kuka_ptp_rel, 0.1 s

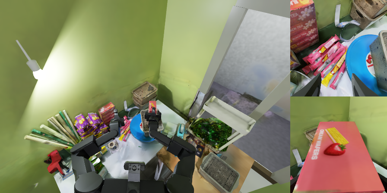R joints -54 20 66 -93 -40 -62 34, 610 -99 340, 97 0 -26, 0 -100 -2, 83. L joints 51 -31 -59 104 42 67 -67, 541 172 295, 72 0 -70, 12 -99 12, 43. Camera -108 -43 1290, 68 1 -73, 3 -100 1

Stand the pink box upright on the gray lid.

R: PTP_REL {A1 -0.01, A2 0.51, A3 0.99, A4 -2.16, A5 1.38, A6 -1.78, A7 1.57}
R: GRIP(84.1)
L: GRIP(43.9)
